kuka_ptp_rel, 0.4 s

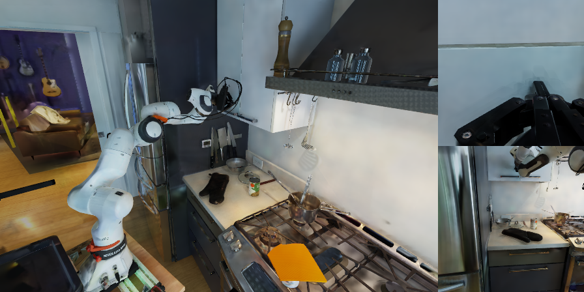R joints 26 41 -36 -58 -22 165 -44, 927 66 609, 94 -25 -24, -23 6 -97, 0. Camera -207 -775 867, 70 60 -38, 65 -76 0

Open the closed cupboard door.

PTP_REL {A1 3.48, A2 -4.82, A3 -1.32, A4 -8.35, A5 -2.22, A6 3.23, A7 1.20}
GRIP(0.3)
